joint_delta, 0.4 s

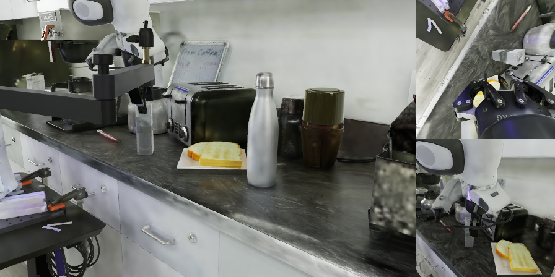R joints -11 -20 -36 -148 16 130 -3, 344 -256 169, 31 27 -91, 74 53 40, 55. Camera -230 -1085 332, 67 69 -25, 72 -70 0

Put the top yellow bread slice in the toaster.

R542681402569832544445499
